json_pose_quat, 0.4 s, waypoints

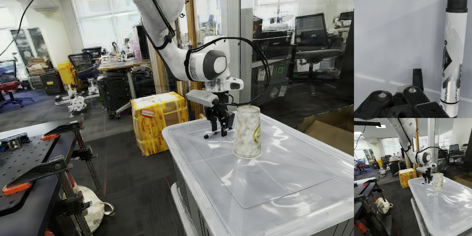R 682 123 8, 0 0 -100, -20 98 0, 51. Camera 345 -469 361, 26 89 -38, 94 -32 -12
{"arm": {"position": [0.682, 0.123, 0.008], "rotation": [0.001, -0.101, 0.995, 0.001], "gripper": 0.051}}

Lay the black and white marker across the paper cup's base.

{"arm": {"position": [0.682, 0.123, 0.011], "rotation": [-0.002, -0.100, 0.995, 0.001]}}
